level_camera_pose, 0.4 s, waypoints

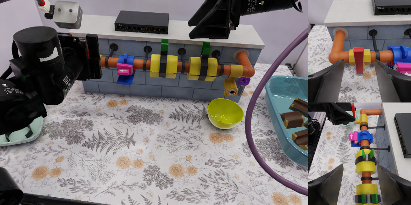R 98 196 462, -97 22 7, 8 2 100, 63. L -158 279 452, 7 4 100, 100 2 -7, 56. Camera 519, 3 69 72, 100 -4 0
R525549366403522507508502600063 L460570363507504600600502493056

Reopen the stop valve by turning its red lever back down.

R525549366403523507508503600064 L461568364507502600600501493056
